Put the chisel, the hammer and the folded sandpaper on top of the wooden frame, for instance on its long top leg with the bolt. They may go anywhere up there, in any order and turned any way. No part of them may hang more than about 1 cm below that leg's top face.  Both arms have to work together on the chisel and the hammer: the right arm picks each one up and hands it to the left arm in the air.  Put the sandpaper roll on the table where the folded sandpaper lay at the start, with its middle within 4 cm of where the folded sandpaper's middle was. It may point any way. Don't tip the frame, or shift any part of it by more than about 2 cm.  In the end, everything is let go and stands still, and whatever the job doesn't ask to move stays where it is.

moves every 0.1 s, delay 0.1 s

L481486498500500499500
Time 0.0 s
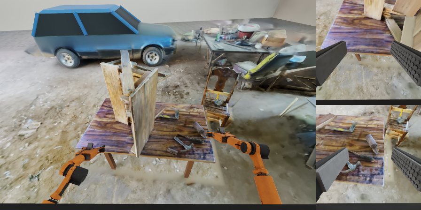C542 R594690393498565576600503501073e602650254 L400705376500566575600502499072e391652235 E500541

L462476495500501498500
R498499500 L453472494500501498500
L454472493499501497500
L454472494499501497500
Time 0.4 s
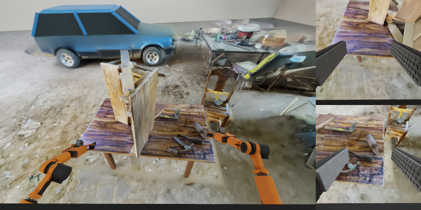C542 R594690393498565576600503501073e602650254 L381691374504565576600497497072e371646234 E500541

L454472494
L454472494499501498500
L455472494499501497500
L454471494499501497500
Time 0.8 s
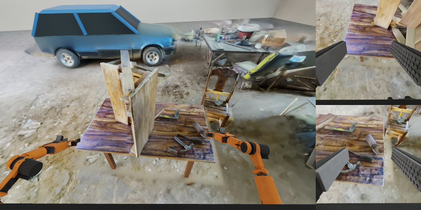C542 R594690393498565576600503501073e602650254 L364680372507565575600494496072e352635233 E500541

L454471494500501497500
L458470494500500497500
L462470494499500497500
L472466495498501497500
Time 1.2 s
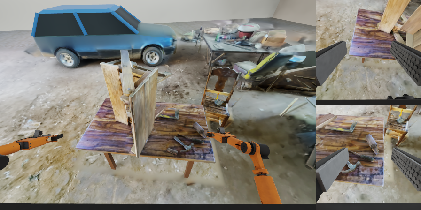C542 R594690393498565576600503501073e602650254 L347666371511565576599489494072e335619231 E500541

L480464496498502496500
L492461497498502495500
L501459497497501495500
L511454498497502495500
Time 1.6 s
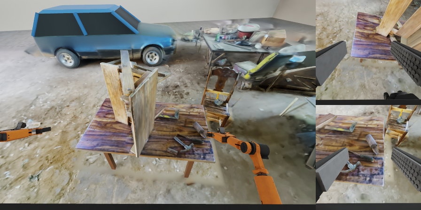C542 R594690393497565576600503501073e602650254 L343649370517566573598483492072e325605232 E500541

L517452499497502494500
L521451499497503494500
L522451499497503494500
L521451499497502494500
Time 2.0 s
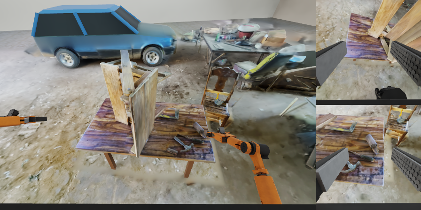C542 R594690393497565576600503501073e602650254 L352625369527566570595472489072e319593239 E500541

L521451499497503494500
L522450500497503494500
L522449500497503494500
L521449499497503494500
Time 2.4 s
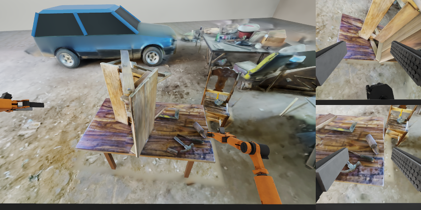C542 R594690393497565576600503501073e602650254 L361606369535566566592464487072e316580245 E500541

L521450499496503494500
L521450499496503495500
L521449500497502495500
L521449500497502494500
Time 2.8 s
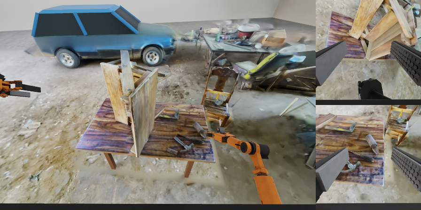C542 R594690393497565576600503501073e602650254 L371585369544566561588456485072e314556249 E500541

L520449499497503494500
L509470499498501497500
L501494500
L500503499
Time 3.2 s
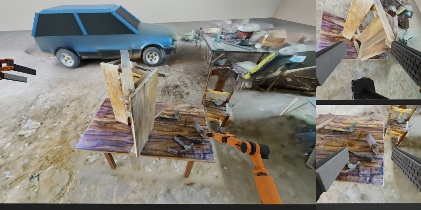C542 R594690393497565576600503501073e602650254 L376571369549565559586451483072e316530247 E500541

hold
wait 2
B505500500
B510501501
B515501501
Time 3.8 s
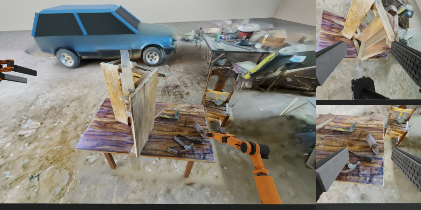C542 R594690393497565576600503501073e602650255 L376571369549565558586451484072e316530248 E500541

B518501502
B519501502
B519501502
B519502502
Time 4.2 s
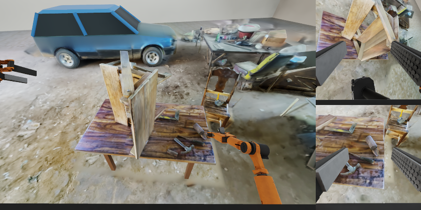C542 R595690397497565576600503501073e603649258 L377571372548565558586451484072e318530250 E500541

B520502502
B520502502
B520502503
B520502503
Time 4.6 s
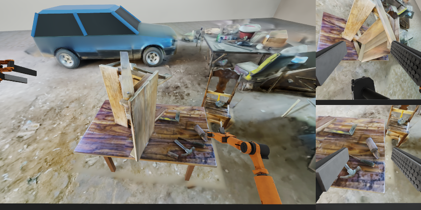C542 R593692396497565576600503502073e602651257 L375573370548565559586451485072e317531247 E500541

B519502503
B519502503
B519502503
B520502503
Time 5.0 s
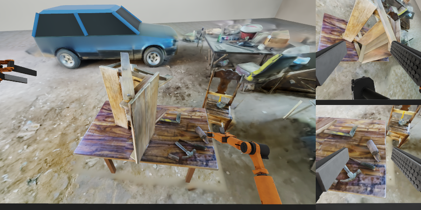C541 R595690402497565576600503502073e603650263 L377572377548565559586451484072e318530255 E500541

B520502503
B520502502
B520502502
B519502503
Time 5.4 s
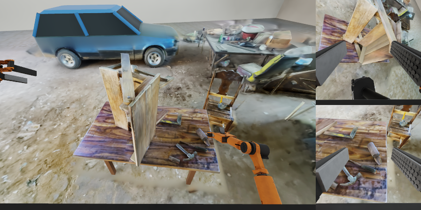C542 R597690395498565576600503501073e605650256 L379571371549565558586451484072e320530250 E500541

B519502503
B519502503
B520502503
B520502503
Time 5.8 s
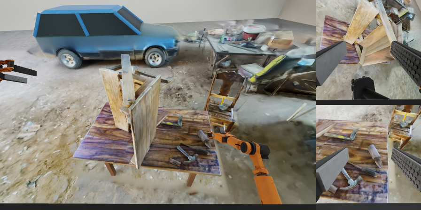C541 R595691395498565576600503501073e603651256 L377573371549565558586451484072e318531249 E500541

B520502503
B520502503
B520502502
B520502502
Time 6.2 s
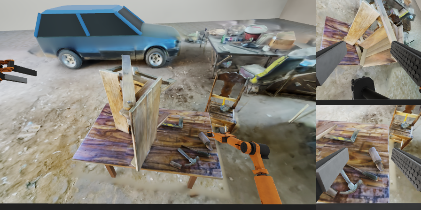C542 R599689397497565576600503501073e607649258 L381571372548565558586451484072e322529250 E500541

B519502503
B519502503
B519502503
B519502503
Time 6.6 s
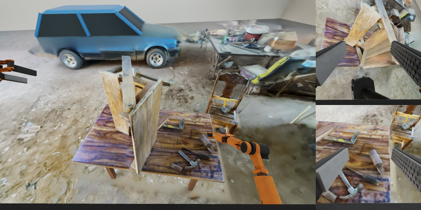C542 R594692395497565576600503501073e602652255 L376573370548565558586451484072e317532248 E500541

B520502503
B520502502
B520502502
B520502503
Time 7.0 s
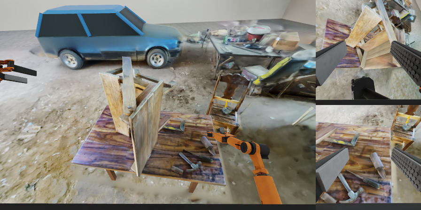C540 R598689395497565576600503502073e607649256 L380570368548565559586451485072e322529245 E500541

B520502503
B520502503
B520502503
B519502503
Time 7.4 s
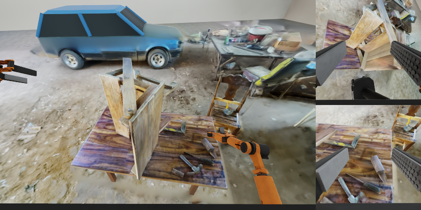C542 R594691395497565576600503501073e602650256 L376572371549565558586451484072e317530249 E500541

B519502502
B519502502
B519502503
B520502503
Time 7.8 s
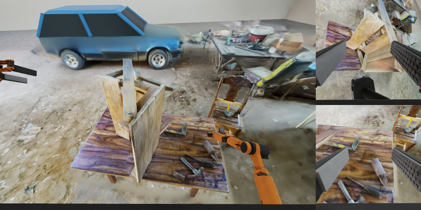C542 R594692398496565576600503502073e603652259 L376574370548565559586451485072e318532248 E500541

B520502503
B520502503
B520502503
B520502502
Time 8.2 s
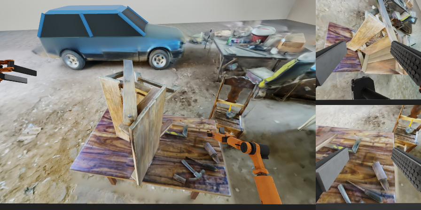C542 R595690396498565576600503500073e602649256 L376571372549565558585451483072e316529251 E500541

B520502502
B520502503
B519502503
B519501503
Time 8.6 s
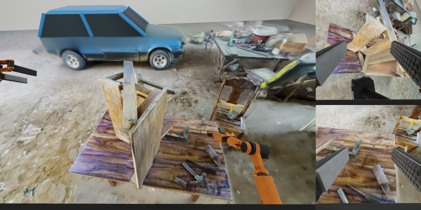C542 R594689397497565576600503502073e603649258 L376570371548565559586451484072e318529249 E500541

B519501503
B519501502
B520502502
B520502503
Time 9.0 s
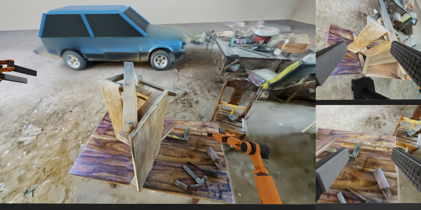C542 R593690397497565576600503501073e601650258 L375571372548565558586451484072e316530250 E500541

B520502503
B520502503
B520502503
B520502503
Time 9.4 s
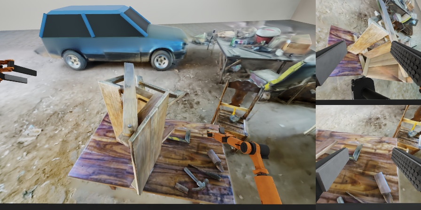C541 R596695398497565576600503501073e604655259 L377576373548565558586451484072e319535251 E500541

B520502503
B519502502
B519502502
B519502503
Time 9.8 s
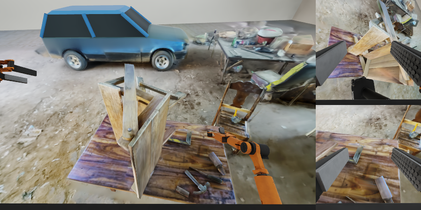C541 R593690397498565576600503500073e600650258 L375571375549565558585451483072e314530253 E500541

B520502503
B520502503
B520502503
B520502503
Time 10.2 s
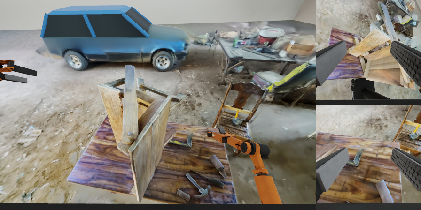C541 R597689397497565576600503501073e605649258 L379570372548565559586451484072e320529250 E500541

B520502503
B520502502
B520502502
B519502503
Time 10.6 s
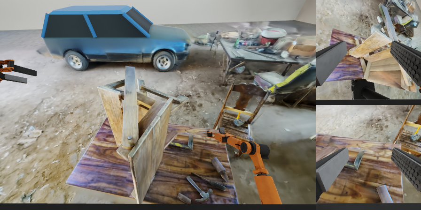C541 R590693397497565576600503501073e598652258 L372574373548565558586451484072e313533251 E500541

B519502503
B519502503
B519502503
B520502503
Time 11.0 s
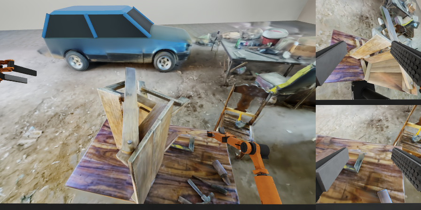C541 R595691397497565576600503501073e603650258 L377572372548565558586451484072e318530250 E500541

B520502502
B520502502
B520502503
B520502503
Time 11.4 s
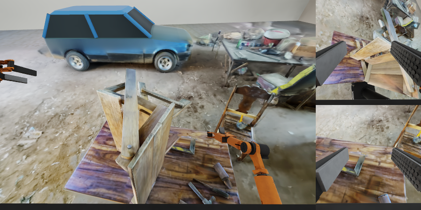C541 R595689398497565576600503502073e604648259 L377570371548565559586451485072e319529249 E500541

B520502503
B520501503
B515501502
B509501501
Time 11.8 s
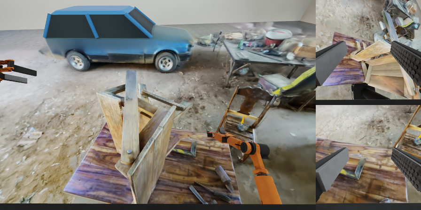C542 R596688393498565576600503501073e603648253 L378569369549565558586451483072e318528247 E500541

hold
hold
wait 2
R496503498500498499500e501500499
R484512491499493498500e504501494
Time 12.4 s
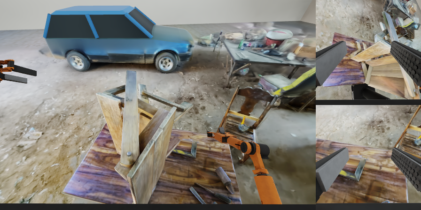C541 R598689399497565576600502503073e608649259 L380570372548565559586451484072e322529250 E500541

R468524481498486496500e509502488
R455538468496480494500e513502482
R446550454495476494500e516502477
R443558439495474494500e519501472
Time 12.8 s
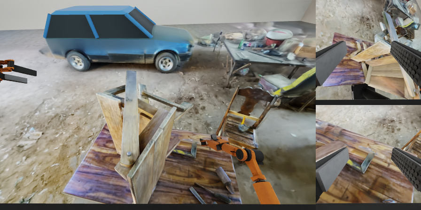C541 R579703386481569570595495531073e612650252 L380570372548565559586451484072e322529250 E500541

R445563424494473494500e521500469
R450566412493472495500e522498469
R458565404493473496500e523497469
R467560399493476497500e522495470
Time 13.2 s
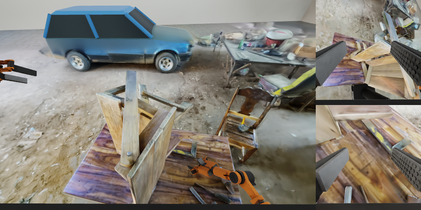C541 R557731351461577551573492568073e621649240 L380570372548565559586451484072e322529250 E500541

R477553400492479498500e521494472
R486545407493482499500e519493476
R492535421494486499500e516493480
R497525439495490499500e512494485
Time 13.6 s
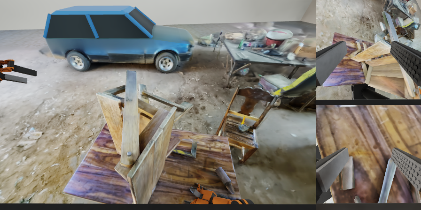C541 R550750312452582531551498586073e628647230 L380570372548565559586451484072e322529250 E500541

R500514464498494500500e507496491
R501505487e503498496
R501501498
hold
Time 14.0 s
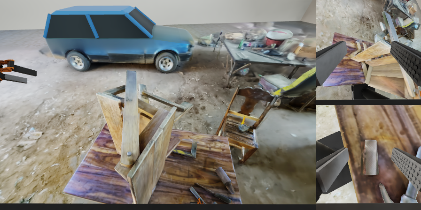C541 R549754302450583526546500589073e631646228 L380570372548565559586451484072e322529250 E500541

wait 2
R498507499499498500500e498502505
R497520498500495500500e495504515
R499522501500496500500e495504516
R500511502e497502509
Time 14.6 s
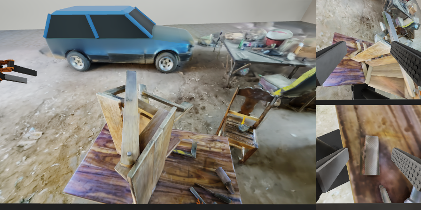C541 R550761302449583523542500591073e630647230 L380570372548565559586451484072e322529250 E500541

R499502502
hold
hold
hold
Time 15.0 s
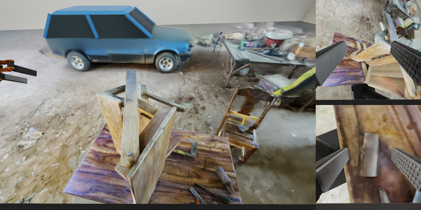C541 R550761302449583524542500591073e629647232 L380570372548565559586451484072e322529250 E500541

hold
R498502499
R495505499500499500500
R497505499
R499505500
R500503500500500500460
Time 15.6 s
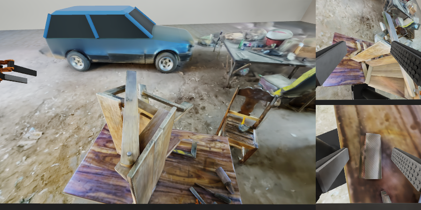C541 R549763302449583523542500591073e628648233 L380570372548565559586451484072e322529250 E500541

R499500501500500500460
R500500500500500500460
R500500500500500500460
R500500500500500500462
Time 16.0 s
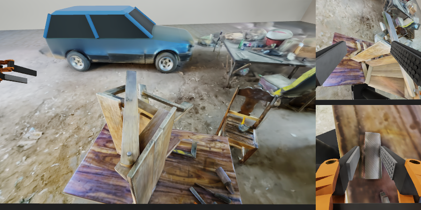C541 R548763303449583524542500591037e628648233 L380570372548565559586451484072e322529250 E500541

R500500500501500500463
R500500500500500500463
hold
R500490500
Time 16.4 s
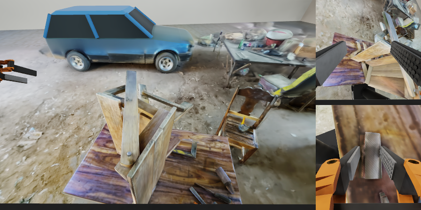C541 R548763303449583524542500591037e629647233 L380570372548565559586451484072e322529250 E500541

R500481499
R501468500
R501459500
R503475500
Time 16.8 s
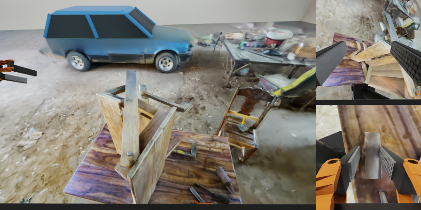C541 R547750303449583523542500591036e632646230 L380570372548565559586451484072e322529250 E500541

R502494499
hold
hold
hold
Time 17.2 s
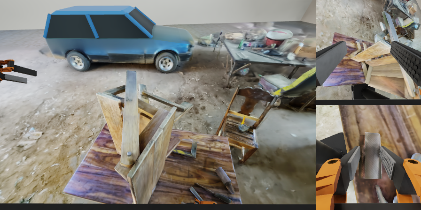C541 R548748303449583524542500591036e634645229 L380570372548565559586451484072e322529250 E500541

R500489503
R499478506501500501490
R500463511
R500452514
R499448516501499501490
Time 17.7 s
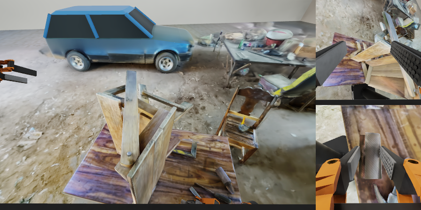C541 R547734306448582524542501591036e637643229 L380570372548565559586451484072e322529250 E500541

R499448516
R499448516501500501490
R499447516
R499447515501500501490
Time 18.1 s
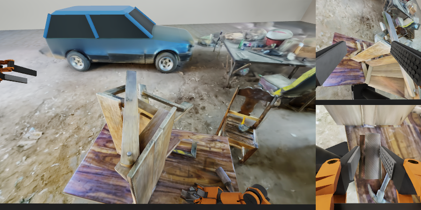C541 R546711312446581524541501591036e640642234 L380570372548565559586451484072e322529250 E500541

R499447516
R498447516501500501490
R498447517501499502490
R498447516
